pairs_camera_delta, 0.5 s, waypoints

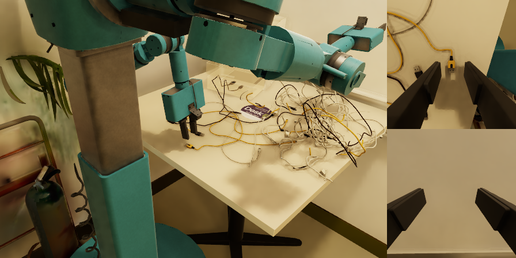R 609 -351 1125, 74 -47 48, 65 31 -70, 71. L -12 11 1036, 13 89 44, -63 42 -65, 33. Camera 616, 0 -85 -53

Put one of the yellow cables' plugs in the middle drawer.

R: position x=+0 y=+0 z=+0 grip=+1 | L: position x=-1 y=+35 z=+24 rotation rx=-0.3 ry=-1.1 rz=-0.9 grip=-1
